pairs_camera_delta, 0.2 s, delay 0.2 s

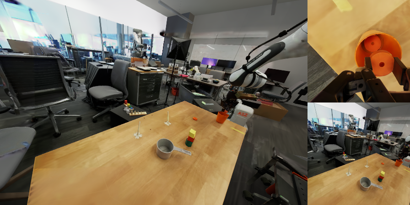R 587 64 786, -12 89 44, -99 -7 -12, 36. Camera 452, 12 -89 -44

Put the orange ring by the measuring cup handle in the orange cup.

position x=-2 y=+12 z=+6 rotation rx=-0.1 ry=+0.1 rz=-0.1 grip=-36
